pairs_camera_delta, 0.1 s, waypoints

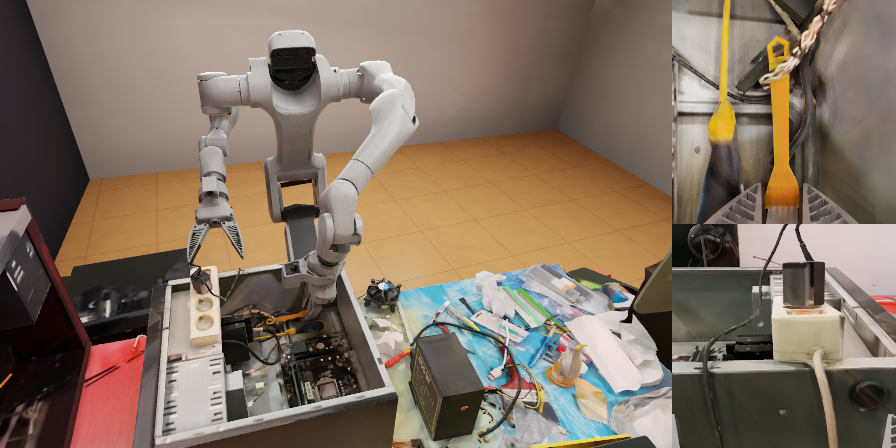R -306 86 1135, 18 81 -56, -98 11 -16, 119. L -75 230 1167, -24 65 72, -22 -76 62, 21. Base. Camera 896, 0 -83 -56

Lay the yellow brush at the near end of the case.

R: position x=+0 y=+0 z=+0 | L: position x=-1 y=+3 z=+4 rotation rx=+0.1 ry=+0.0 rz=+0.1 grip=-21 | base forward=+0 left=+0 turn_left=+0.1
